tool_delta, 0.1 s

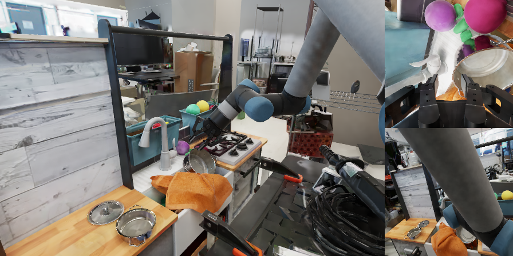R 17 339 771, -67 74 -4, 74 66 -16, 36. Camera 550, 0 34 94, 100 0 0

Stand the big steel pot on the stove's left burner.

R498506503501499501500
